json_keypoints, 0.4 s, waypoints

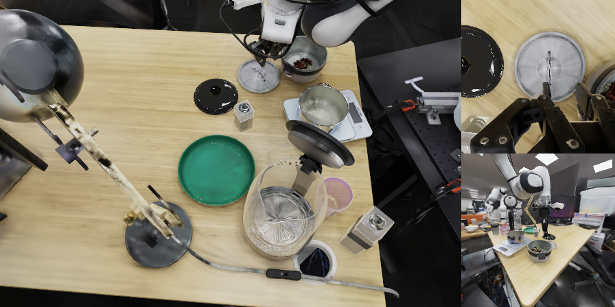R 506 -298 84, 4 -14 -99, -95 -30 0, 37. Camera 777 280 772, -13 -44 -89, -96 29 0
{"arm": {"points": [501.5, -280.9, 202.9, 533.5, -288.9, 84.0, 478.9, -306.3, 84.3]}}

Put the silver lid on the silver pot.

{"arm": {"points": [507.2, -285.8, 203.9, 540.3, -296.2, 85.5, 486.2, -314.0, 85.7]}}
